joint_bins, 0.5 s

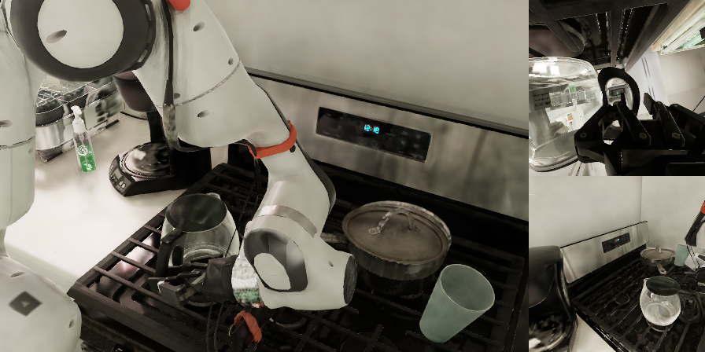R joints -1 17 -35 -145 49 89 -158, 291 4 119, -10 93 -35, -98 -3 20, 39. Camera -208 -478 778, 72 41 -55, 49 -87 0

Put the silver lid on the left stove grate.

119 121 116 142 112 118 137 114
